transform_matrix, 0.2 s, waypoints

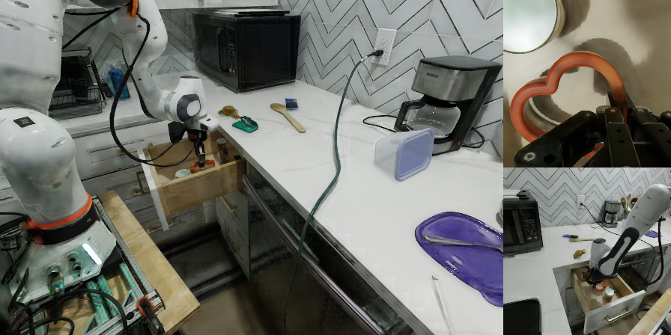R 461 175 -161, -2 0 -100, 40 92 -1, 7. Camera 37 -609 404, 55 62 -56, 74 -67 -1
matrix: -0.918 0.397 -0.018 0.461 0.397 0.918 -0.004 0.175 0.015 -0.010 -1.000 -0.161; gripper: 0.007

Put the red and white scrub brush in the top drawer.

matrix: -0.914 0.405 -0.001 0.462 0.405 0.914 0.002 0.177 0.002 0.002 -1.000 -0.161; gripper: 0.000
